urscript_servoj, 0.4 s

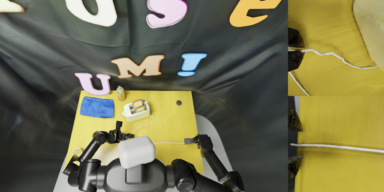R joints 44 -62 -13 -113 40 16 67, 225 -525 25, 2 -21 -98, 100 6 0, 49. L joints 1 38 -22 -114 82 58 18, 297 50 37, 21 -64 -74, -31 -76 57, 4. Camera 50 -35 1367, 43 -1 -90, -1 -100 0
servoj([0.7710, -1.0810, -0.2314, -1.9725, 0.7034, 0.2762, 1.1631]) # right
rq_move(119) # right
servoj([0.0232, 0.6719, -0.3894, -1.9844, 1.4386, 1.0167, 0.3070]) # left
rq_move(244) # left

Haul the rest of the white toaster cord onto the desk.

servoj([0.7484, -1.0841, -0.2033, -1.9498, 0.7018, 0.2716, 1.1491]) # right
rq_move(146) # right
rq_move(255) # left
